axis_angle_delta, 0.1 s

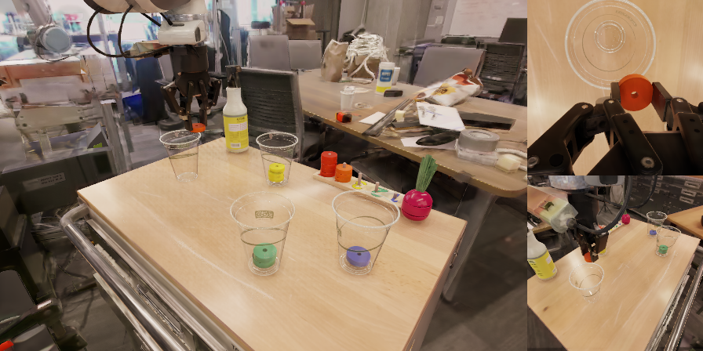R 583 222 143, -2 2 -100, 100 -5 -2, 36. Camera 216 -332 355, 64 61 -47, 68 -73 -2

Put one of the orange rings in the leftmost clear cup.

position: -1.1 1.8 0.5; rotation: -0.63 -0.59 0.50 2.0; gripper: 2.5
